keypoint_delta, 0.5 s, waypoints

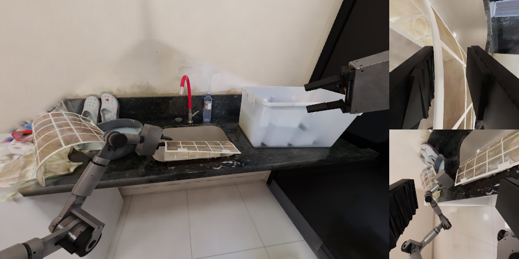R 363 116 402, -79 43 44, 51 86 8, 71. L -145 427 606, 59 51 63, 37 -86 34, 25. Base. Camera 477, 0 50 87, 100 -1 0

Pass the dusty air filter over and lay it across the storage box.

R500500500497497499502504500 L502500497491491509506471520 B500500500
